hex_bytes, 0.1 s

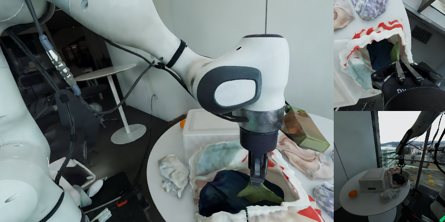R 158 373 313, -2 100 -2, -42 -2 -91, 9. Camera 556, -8 40 92, 98 20 0

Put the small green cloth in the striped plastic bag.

8027FF858800800800FFA
